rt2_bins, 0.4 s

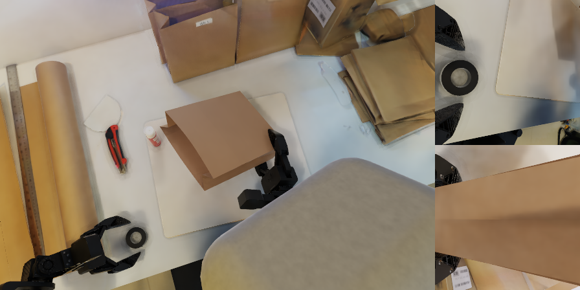R 356 -142 77, 94 -8 -33, 25 -49 84, 69. L 205 281 22, 6 -67 -74, -100 -9 0, 81. Camera 155 58 909, 26 -8 -96, -30 -95 0

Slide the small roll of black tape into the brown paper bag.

0 128 128 129 127 133 132 180 128 127 125 128 128 128 145
